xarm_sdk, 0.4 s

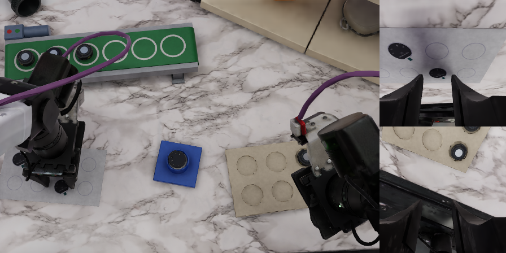R 172 -196 117, 28 17 -95, 52 -86 0, 43. L 233 241 20, -1 0 -100, -4 -100 0, 37. Camera 23 18 853, 35 0 -94, 3 -100 1
right.set_servo_cartesian([171.6, -196.3, 116.6, 180.0, -18.8, 31.1])
right.set_gripper_position(426)
left.set_servo_cartesian([232.6, 240.6, 19.8, -179.9, 0.4, -2.1])
left.set_gripper_position(363)

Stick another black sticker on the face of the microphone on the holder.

right.set_servo_cartesian([171.4, -196.5, 116.6, 180.0, -18.8, 31.0])
right.set_gripper_position(433)
left.set_servo_cartesian([231.4, 240.6, 11.8, -180.0, 0.2, -2.1])
left.set_gripper_position(361)
